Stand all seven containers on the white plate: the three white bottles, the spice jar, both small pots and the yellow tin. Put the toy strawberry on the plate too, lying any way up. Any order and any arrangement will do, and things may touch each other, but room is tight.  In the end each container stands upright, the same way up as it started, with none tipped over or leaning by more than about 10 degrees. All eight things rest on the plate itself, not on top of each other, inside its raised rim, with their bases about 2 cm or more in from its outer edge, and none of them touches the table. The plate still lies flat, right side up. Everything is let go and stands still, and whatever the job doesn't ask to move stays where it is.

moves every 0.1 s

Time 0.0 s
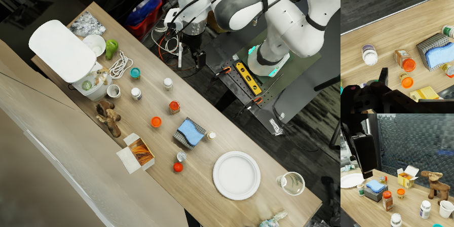C580 R522717335505595470545471416082e633636389

R499505489501498500489
R498510478502496501489
R496516465503493502492
R493520456503492502500
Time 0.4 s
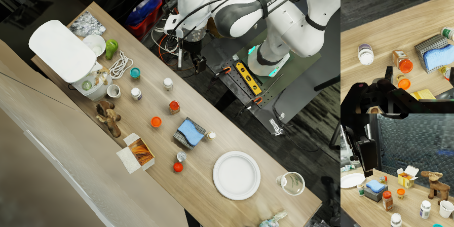C580 R523720330506596472549473417072e630635388

R492522452503492502500
R491522452503492502500
R489520452502492503500
R488518452502492503500
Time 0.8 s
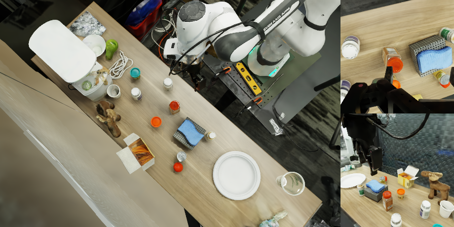C580 R522727316507597477557477421072e623634382

R487517452502492503500
R487517452502492502500
R487518451502492502500
R487518451502491502500
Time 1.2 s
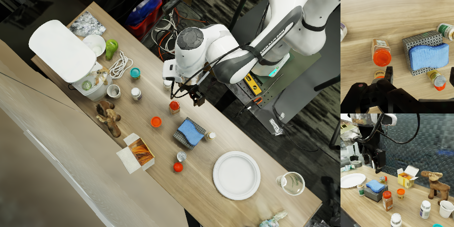C580 R521733303507598480563481425072e616633374

R487519450502491503500
R487518450502491503500
R487518450502491503500
R486518449502490502500
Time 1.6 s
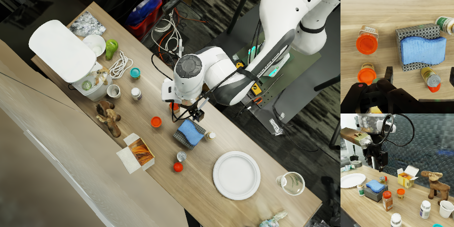C580 R519739290506599485570485430072e608634365

R486519450502490502500
R486519449502490502500
R486520449502491502500
R486519449502491503500
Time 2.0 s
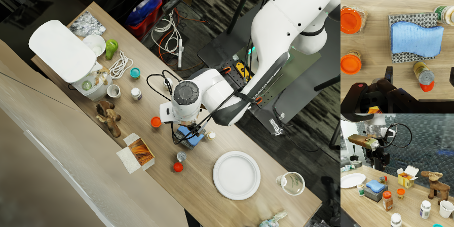C580 R518745277506599488576488436072e601636355

R486520449502491503500
R486520449502490503500
R486521450503490503500
R485522451503490504500
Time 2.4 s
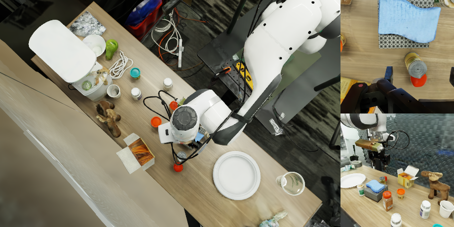C580 R517751263506599491581490442072e595641344

R484524452504490504500
R484524453504489504500
R484526454504489504500
R485526456504490504500
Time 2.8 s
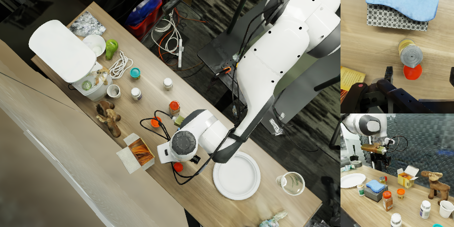C580 R515759250504600495586494450072e590648334

R486524461504490504500
R487519468503492503500
R489517475503493503500
R490514481502494502500
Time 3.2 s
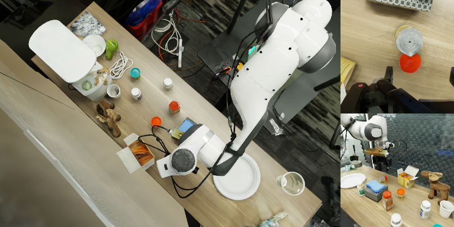C580 R514766242503600497589496454072e586654327

R491512485502494502500
R492510487502494502500
R493508489502495502500
R494505491502496502500
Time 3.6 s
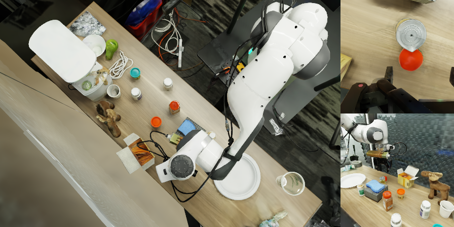C580 R513771239502600498591497458072e584658323

R495505493502496502500
R495505495502496502500
R496506497502496502500
R496505497501496502500
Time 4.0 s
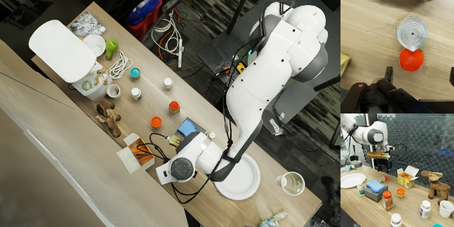C580 R513773238502600500591498459072e583659322

R496503497501497502500
R495500496500497502500
R495498496500497502500
R495498496500497502500
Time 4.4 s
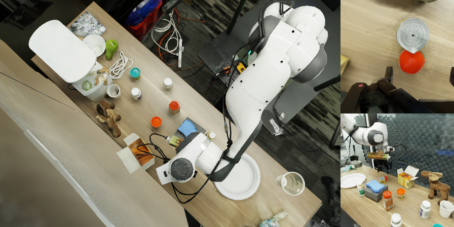C580 R513774238502600500592498460072e583660321

R495498496500498502500
R496498496
R497499497
R498500498
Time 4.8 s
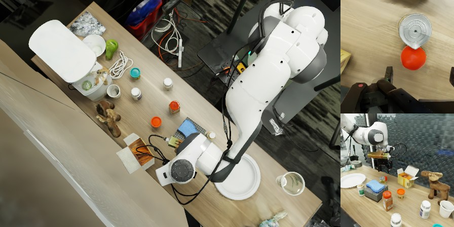C580 R512773237501600500592499461072e583660321

hold
hold
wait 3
R500508501
R501516501
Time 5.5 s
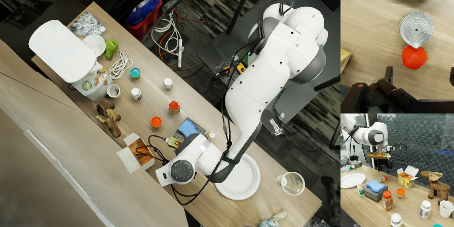C580 R511774237500600500592500462072e583661321

R501526502
R502531502
R502531502
R503524502
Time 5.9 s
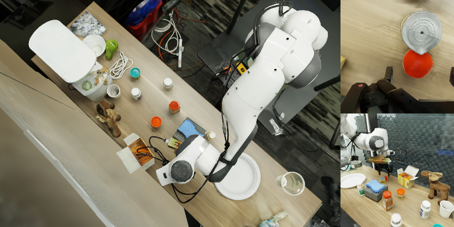C580 R511782237500600501592500462072e581664318

R503518502
R502514502
R502511502
R502510502
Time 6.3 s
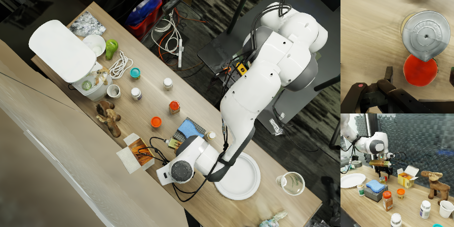C580 R511787237500600501592500462072e580666317

R502510502
R503510502
R503510502
R503508502
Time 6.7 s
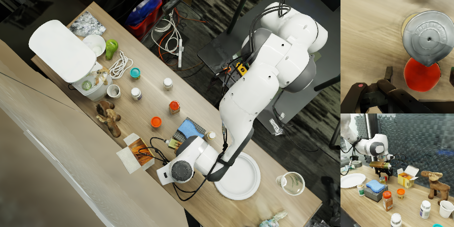C580 R511790237500600501592501462072e580667316

R502505502
R502502502
R502500502
R502500501
R502500502
R502500502
R502500502
R503500502
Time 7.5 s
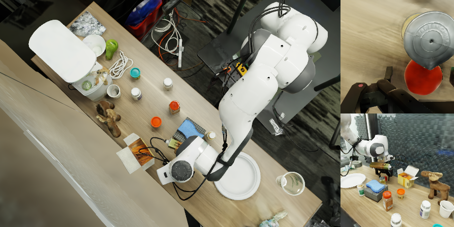C580 R511791238500600501592501462072e580668316

R503499501
R503499501
R502498500
R502497500
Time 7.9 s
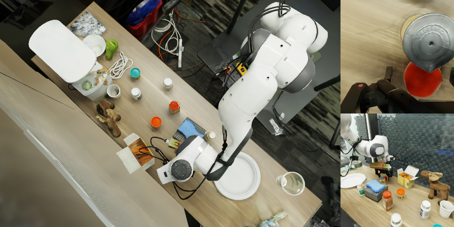C580 R511792238500600500592500462072e579668316

R501497500
R501497501
R501498501
R501499501
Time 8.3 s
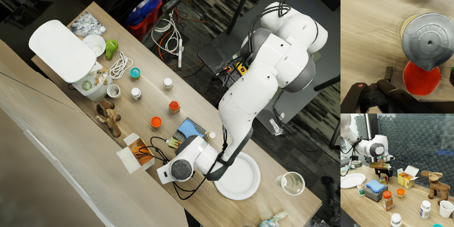C580 R512791237500600500592500461072e580668316

hold
hold
hold
R500500500500500500460
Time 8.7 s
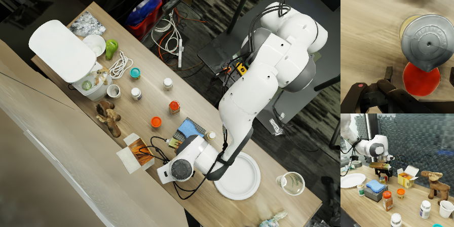C580 R512791238500600500592500461071e580667316

R500500500500500500460
R500500500500500500460
R500500500500500500460
R500500500500500500460
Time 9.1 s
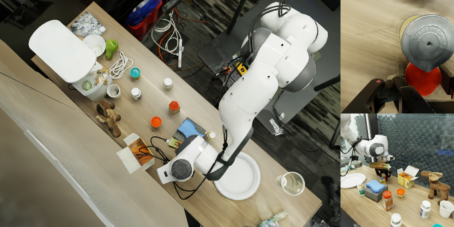C580 R512791238500600500592500461043e580667316

R500500500500500500460
R500500500500500500460
R500500500500500500460
R500500500500500500460
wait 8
R500488500
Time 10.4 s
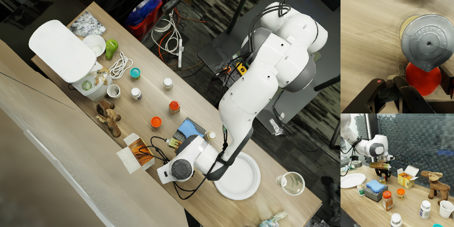C580 R512791238500600500592500461042e580667317

R500476500
R501455501
R503439503501502500490
R516432505502504499490
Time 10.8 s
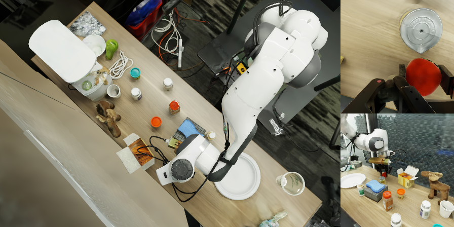C580 R511779236500600498592499461042e582662320

R528432506502506499490
R541454507503508500490
R550476508503508500490
R552494509504508500490
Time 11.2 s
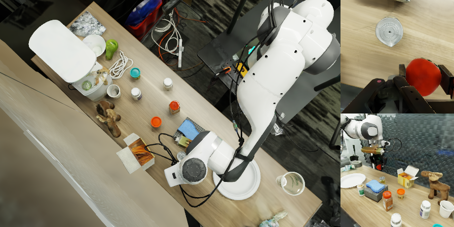C580 R522764236501600497590498457042e589653325

R550505510504508501490
R546510509503508502490
R543511508502508503490
R542510507502507503490
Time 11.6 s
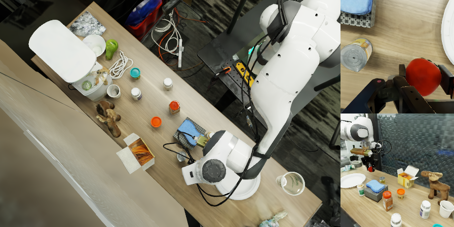C580 R538768237503600499587497451042e595649327

R542509507501507503490
R542508506501507504490
R542507505501507504490
R542507505501507504490
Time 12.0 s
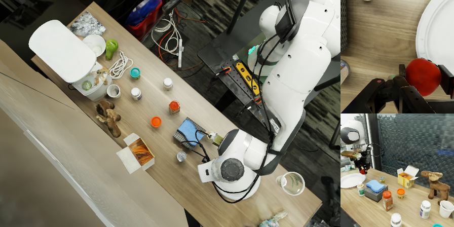C580 R550771238503600500585497447042e599647329

R541507504501507504490
R541508504501507504490
R541508503501507504490
R541508503500507504490
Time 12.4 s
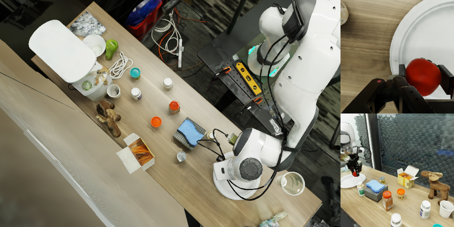C580 R565774239503600500582497442042e604645330

R541508502500507504490
R539508502500507503490
R535507502500507503490
R525505501500506503490
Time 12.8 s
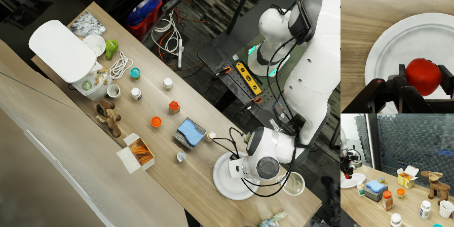C580 R580778240503600500578497437042e608644331

R519505500500505504490
R515504499500504504490
R512504498500504503490
R510503498500503503490
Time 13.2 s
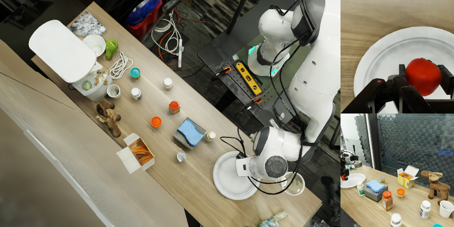C580 R586780240503600500576498435042e610643331

R508503497500503503490
R506502497500503503490
R503504496500503503490
R501505496500502503490
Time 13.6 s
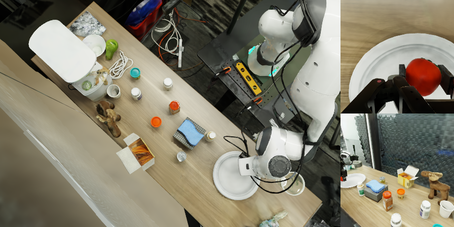C580 R589781241503600500575498434042e610643331

R499508496500502503490
R498508495500502503490
R498506495500502503490
R498505493500502503490
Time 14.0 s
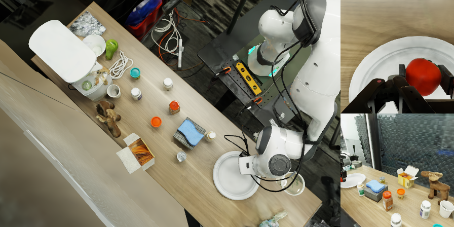C580 R589782241503600500575498433042e610643330

R497504493500502503490
R497504493501501503490
R497504493501501503490
R497504493
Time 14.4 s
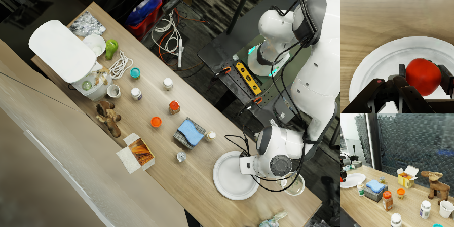C580 R590782241501600500574499433042e610644330

R497503493
R496502494
R496501496
R497500498
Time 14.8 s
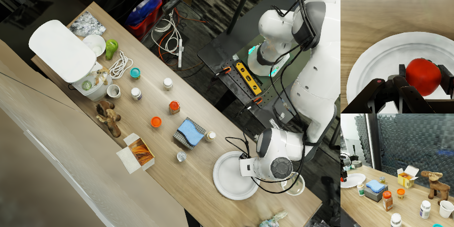C580 R589783239500600500574500433042e610645329

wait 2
R501499502
R501499502
R501499502
R501499503
R501499503
R501499503
R501499503
R501499503
R501499503
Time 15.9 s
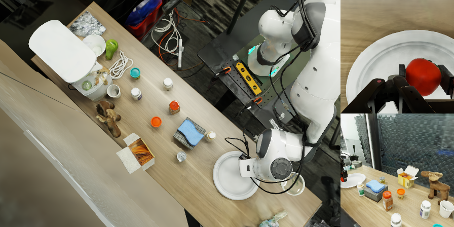C580 R589783239500600500574500433042e610645328

R501499502
R501499502
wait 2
R500504501
R500508502
R500509501
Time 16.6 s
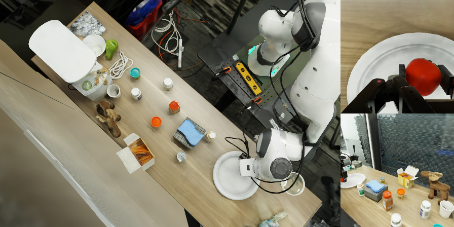C580 R589784240500600501574501433042e610645328

R500511500
R499512497
R499514496
R499515494
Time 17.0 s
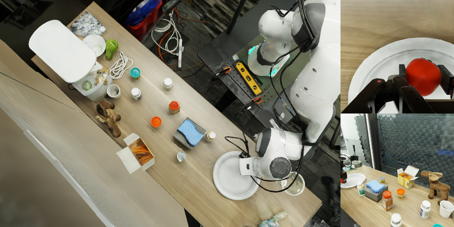C580 R589786241500600502574501433042e610645328

R499515494
R499515493
R499513493
R499510492497500500490
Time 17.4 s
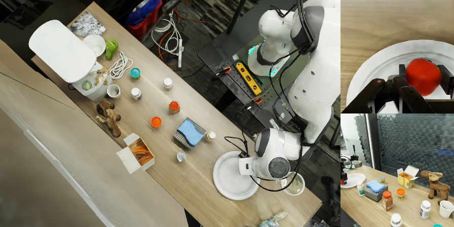C580 R589788242500600503574502433042e610646326

R499508492497500500490
R499507492497500500490
R499507493
R499507493
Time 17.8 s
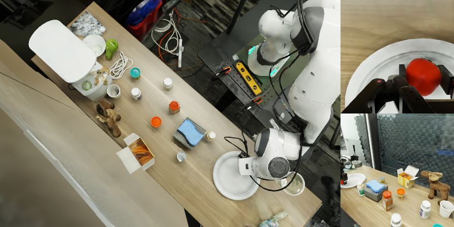C580 R589788241500600502574501433042e610646326

R499506494
R500505496
R500502497
hold
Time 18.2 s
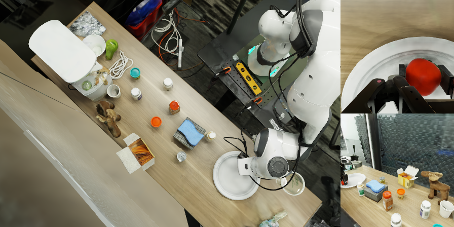C580 R589790240500600500574500433042e610647325

R500499498
R500498499
R500498499
hold
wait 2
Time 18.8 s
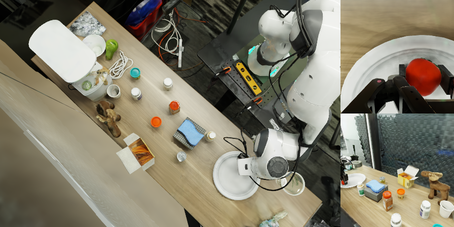C580 R589790240500600500574500432042e610647325

hold
R500500501500500500524
R501500501500500500524
R501500501500500500524
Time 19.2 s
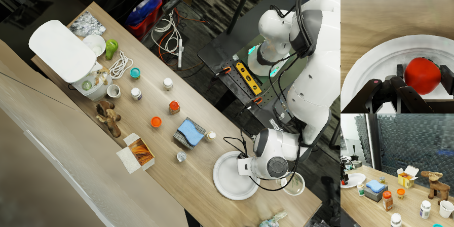C580 R589790240500600500574500433052e609647325

R501500501500500500518
R500500501500500500510
hold
hold
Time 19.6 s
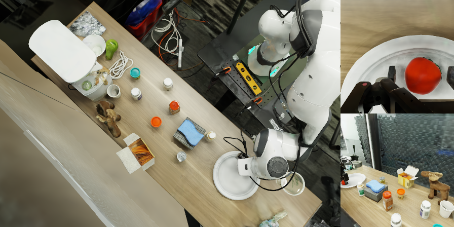C580 R589790240500600500574500433066e609647325

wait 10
R494490494
R487482488
R477464481501501500500
R469449477
R463451489503501498500
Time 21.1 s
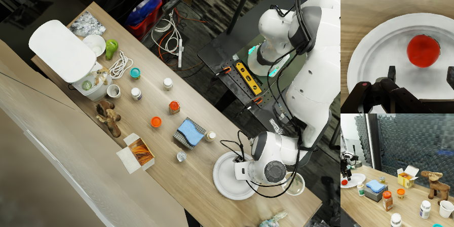C580 R583781235500600499573499432066e608646327

R460460503504502497500
R460472516505502496500
R460483523505502496500
R461490524505502496500
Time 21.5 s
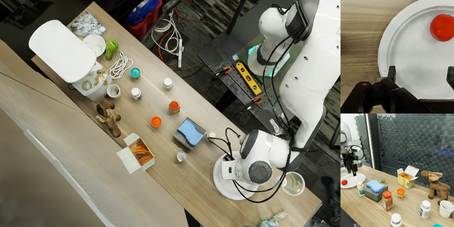C580 R570773239504600502572499431066e605644331

R461493524505502496500
R473494517504501498500
R473494516504501498500
R471494518504501497500
